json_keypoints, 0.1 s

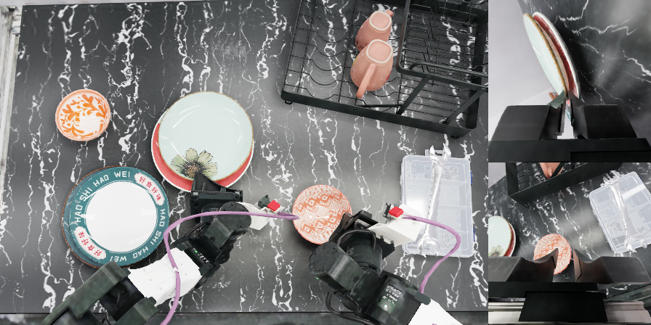R 244 -171 112, 82 -25 -52, -42 -88 -24, 35. L 345 123 32, 84 -3 -54, -54 3 -84, 6. Camera 123 39 1025, 25 0 -97, -1 -100 0
{"right": {"points": [145.9, -140.9, 174.2, 255.5, -146.9, 118.6, 232.7, -195.0, 105.7]}, "left": {"points": [243.8, 126.3, 97.1, 337.7, 123.4, 21.3, 351.8, 122.6, 43.3]}}

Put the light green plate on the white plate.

{"right": {"points": [145.8, -141.1, 174.0, 255.2, -147.5, 118.3, 232.8, -194.8, 105.7]}, "left": {"points": [243.6, 124.7, 101.7, 340.0, 120.4, 29.6, 350.6, 120.0, 46.6]}}
